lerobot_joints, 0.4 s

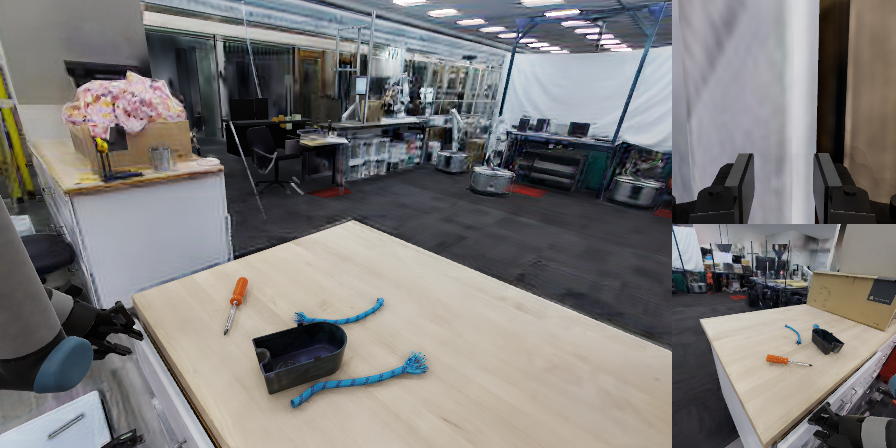R joints -134 -68 153 -205 -115 -53, 252 300 -28, 62 2 -78, 78 2 62, 28. Camera 192 -407 512, 63 67 -39, 74 -67 5
{"j1.pos": -134.2, "j2.pos": -67.8, "j3.pos": 153.1, "j4.pos": -204.9, "j5.pos": -115.2, "j6.pos": -52.9, "grip.pos": 33}

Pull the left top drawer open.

{"j1.pos": -134.1, "j2.pos": -63.9, "j3.pos": 152.9, "j4.pos": -209.5, "j5.pos": -116.2, "j6.pos": -53.3, "grip.pos": 33}
